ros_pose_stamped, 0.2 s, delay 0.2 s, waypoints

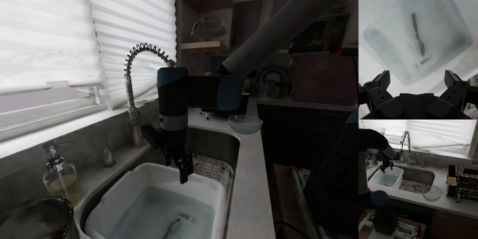R 501 227 60, 0 0 -100, 85 -53 0, 85. Camera 334 544 368, 40 -85 -35, -91 -42 -2
pose: {position: {x: 0.5008, y: 0.2268, z: 0.0597}, orientation: {x: -0.875, y: -0.484, z: -0.001, w: 0.000}}
gripper: {position: 0.0849}

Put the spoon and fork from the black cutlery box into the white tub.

finished: true
